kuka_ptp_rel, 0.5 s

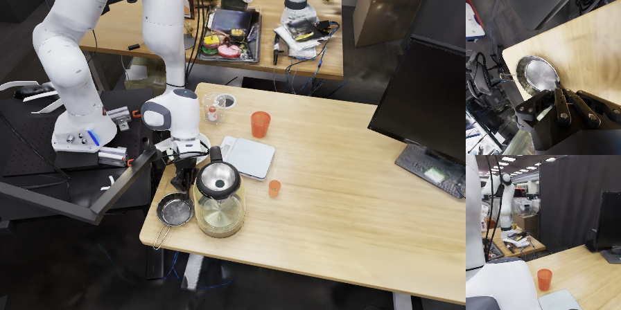R joints 26 41 -43 -155 19 186 5, 306 -291 25, -12 -48 -87, 55 70 -46, 4. Camera 382 -863 974, 8 60 -79, 99 -13 1

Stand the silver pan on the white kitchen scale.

PTP_REL {A1 26.12, A2 -3.72, A3 -18.45, A4 -2.75, A5 5.04, A6 -17.25, A7 6.61}
GRIP(0.0)
